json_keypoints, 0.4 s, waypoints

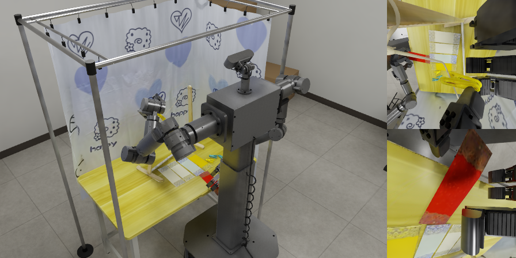R 150 -20 24, 26 18 -95, -25 -94 -25, 85, tips -59 -45 148, -85 -142 146, -61 -162 144, -6 -90 62. L 501 132 404, -34 -68 -65, 75 22 -63, 0, tips -58 103 101, -54 107 107, -26 118 110, -11 105 32. Camera -910 1076 1458, 63 -53 -56, -65 -76 0
{"right": {"points": [118.9, -41.9, 138.2, 163.1, 29.2, 37.4, 137.1, -69.3, 11.3], "thumb": [-59.3, -45.5, 147.7], "index": [-84.5, -142.3, 146.0], "middle": [-60.6, -161.9, 143.7], "ring": [-6.0, -89.6, 61.8]}, "left": {"points": [542.6, 213.5, 481.9, 509.0, 134.0, 397.9, 494.0, 129.7, 410.4], "thumb": [-57.8, 103.2, 100.8], "index": [-54.4, 107.5, 107.4], "middle": [-26.1, 117.5, 109.8], "ring": [-11.2, 105.0, 31.9]}}

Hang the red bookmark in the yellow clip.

{"right": {"points": [116.1, -41.2, 118.8, 161.9, 30.5, 18.7, 135.0, -69.5, -8.1], "thumb": [-59.0, -46.3, 147.3], "index": [-84.3, -141.9, 145.9], "middle": [-60.5, -161.7, 143.7]}, "left": {"points": [542.7, 213.5, 481.8, 509.0, 134.0, 397.9, 494.0, 129.7, 410.4], "thumb": [-57.7, 103.4, 100.6], "index": [-54.4, 107.6, 107.6], "middle": [-26.1, 117.6, 109.9], "ring": [-11.2, 104.9, 32.2]}}
